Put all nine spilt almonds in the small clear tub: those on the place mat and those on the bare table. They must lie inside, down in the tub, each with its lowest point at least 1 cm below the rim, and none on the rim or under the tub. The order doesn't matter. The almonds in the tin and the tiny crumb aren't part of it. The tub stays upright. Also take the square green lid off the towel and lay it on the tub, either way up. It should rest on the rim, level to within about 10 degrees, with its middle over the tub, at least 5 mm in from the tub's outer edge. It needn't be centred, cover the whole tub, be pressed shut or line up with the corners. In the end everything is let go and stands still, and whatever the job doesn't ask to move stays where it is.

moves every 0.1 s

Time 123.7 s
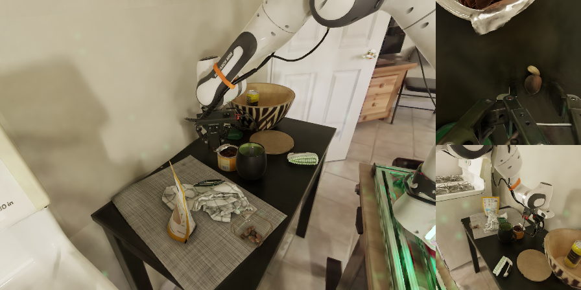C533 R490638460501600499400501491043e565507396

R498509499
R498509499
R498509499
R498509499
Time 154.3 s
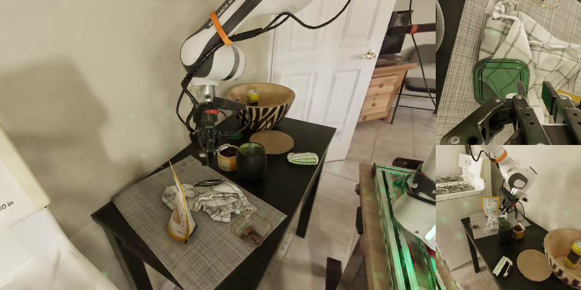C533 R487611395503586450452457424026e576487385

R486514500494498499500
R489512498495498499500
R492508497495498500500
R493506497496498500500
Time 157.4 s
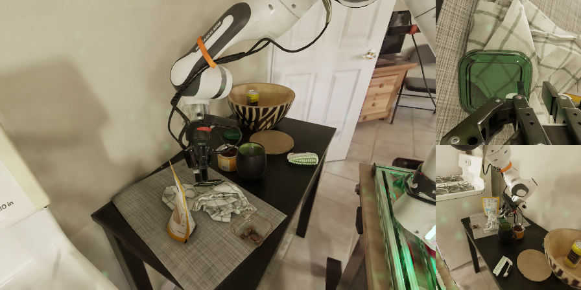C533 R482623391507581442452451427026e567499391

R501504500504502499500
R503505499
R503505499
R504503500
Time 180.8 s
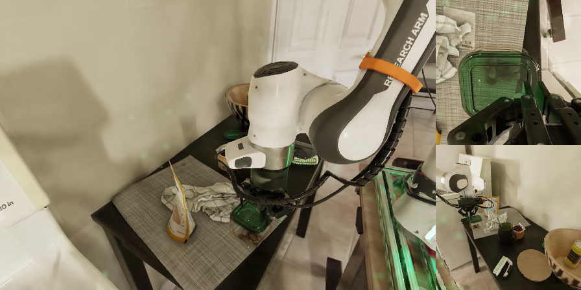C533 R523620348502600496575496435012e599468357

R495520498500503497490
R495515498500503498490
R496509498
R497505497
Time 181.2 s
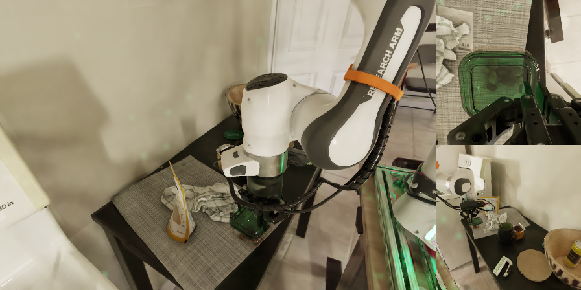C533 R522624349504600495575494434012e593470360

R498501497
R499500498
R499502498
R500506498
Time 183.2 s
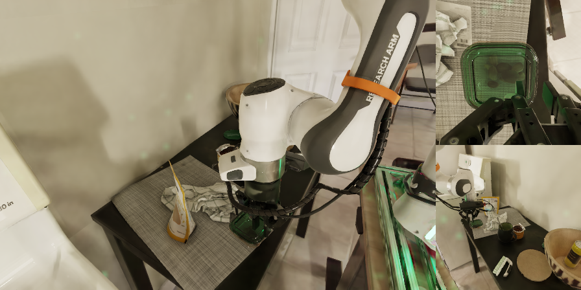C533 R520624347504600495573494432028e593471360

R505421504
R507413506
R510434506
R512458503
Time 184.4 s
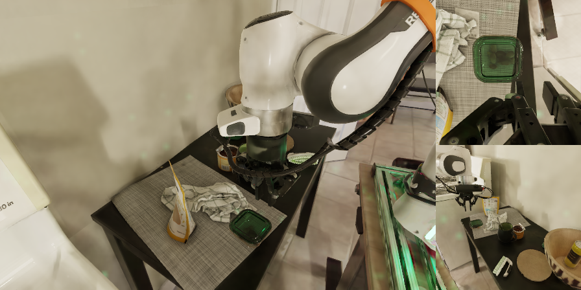C533 R522600347505600496574494433028e614465348

R501498502
R500499502
hold
hold
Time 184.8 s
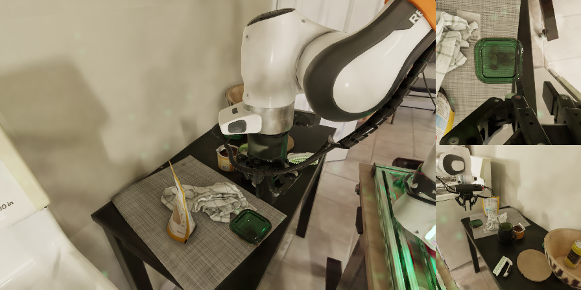C533 R522600348504600497574495433028e616465347

hold
hold
hold
hold
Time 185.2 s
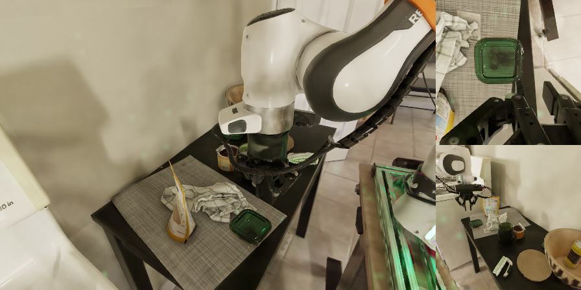C533 R522600348504600497574495433028e616465347

hold
hold
hold
hold
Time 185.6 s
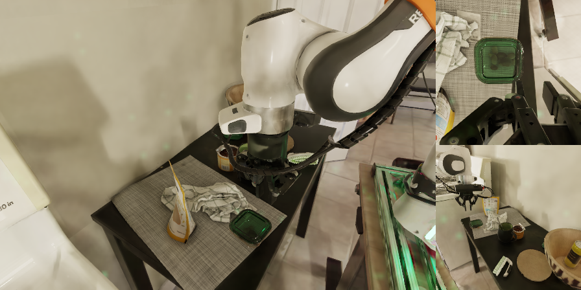C533 R522600348504600497574495433028e616465347

hold
hold
hold
hold
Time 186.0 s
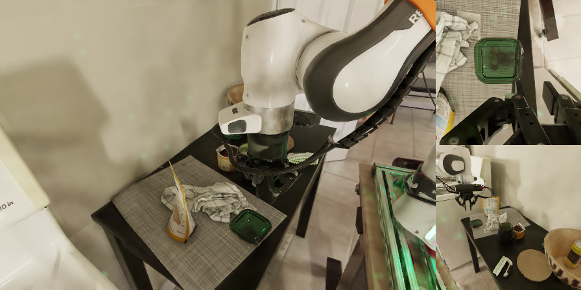C533 R522600348504600497574495433028e616465347

done
